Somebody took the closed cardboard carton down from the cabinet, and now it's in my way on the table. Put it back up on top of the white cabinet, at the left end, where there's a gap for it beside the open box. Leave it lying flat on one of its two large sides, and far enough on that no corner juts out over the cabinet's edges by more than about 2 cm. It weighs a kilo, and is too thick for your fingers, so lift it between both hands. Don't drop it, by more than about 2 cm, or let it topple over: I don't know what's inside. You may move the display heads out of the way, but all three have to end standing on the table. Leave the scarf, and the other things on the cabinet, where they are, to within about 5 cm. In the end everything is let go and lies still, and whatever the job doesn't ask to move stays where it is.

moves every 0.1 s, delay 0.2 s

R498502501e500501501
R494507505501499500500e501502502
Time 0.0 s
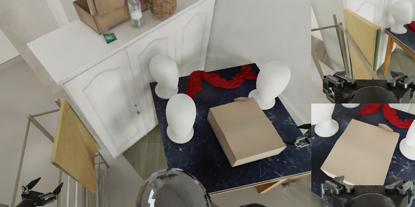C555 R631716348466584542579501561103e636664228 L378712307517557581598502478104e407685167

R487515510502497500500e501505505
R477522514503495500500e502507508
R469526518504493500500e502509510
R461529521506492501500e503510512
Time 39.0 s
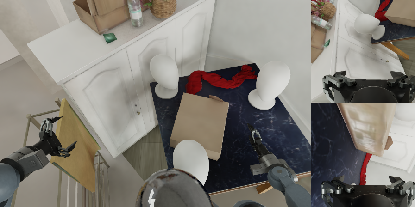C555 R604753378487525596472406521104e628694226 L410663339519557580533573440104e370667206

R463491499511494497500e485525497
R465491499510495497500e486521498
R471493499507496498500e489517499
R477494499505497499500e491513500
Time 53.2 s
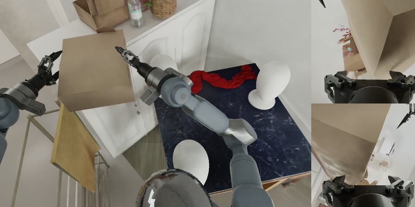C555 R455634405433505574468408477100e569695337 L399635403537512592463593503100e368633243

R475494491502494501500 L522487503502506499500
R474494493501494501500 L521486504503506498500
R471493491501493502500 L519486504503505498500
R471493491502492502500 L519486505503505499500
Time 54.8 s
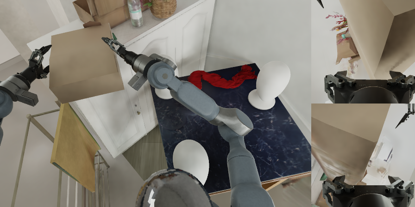C555 R440634421428504570470408474100e563684342 L384637415531512594463593500100e371629254

R470491486502492502500e492486504 L524484508503506499500
R471492488502492502500 L525484509503506498500
R471492489501493502500 L526484509503506498500
R468492487501493502500 L523484509503506498500
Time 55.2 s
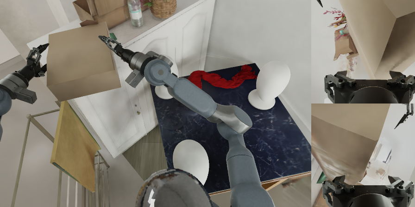C555 R436635424427504568471408474100e562681343 L380637418529512595463593499100e372628257

R467491485502492502500 L523483510503506498500
R467491485502492502500e489485503 L523483510503506498500
R470491483502492502500e493484503 L527483508503507498500
R471489483502492502500 L528483508503507498500
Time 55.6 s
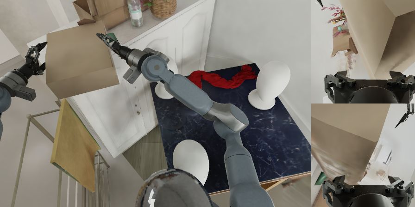C555 R433636429426504567471408474100e558679343 L376638422527513595463593498100e373628261

R471490486502493502500 L529482510504507498500
R468491485502492502500 L525483511504506498500
R465491483502491502500 L523484511503506498500
R466490484501492502500e485485501 L525483512503506498500
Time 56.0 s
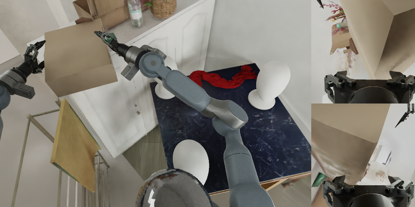C555 R429636433425504566471408473100e557674344 L374638425526512596463593498100e374628264

R466489484501492502500e486482501 L525482512503506498500
R466488483502492502500 L526483512503506498500
R468490481502492502500 L528483511504506498500
R467491480502492502500 L527483511504506498500
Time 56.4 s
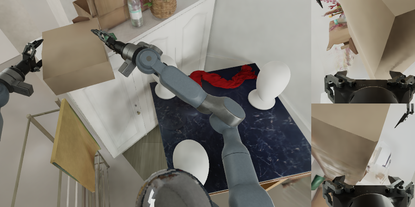C555 R425636437424504564472408472100e553670345 L370639428524513596463593497100e376628268

R465489480502492502500 L526484512503506498500
R464489481502492502500e482484499 L526483513503506498500
R464488481502491503500e483483499 L526484514503507497500
R464489480502491502500 L527484514504507497500
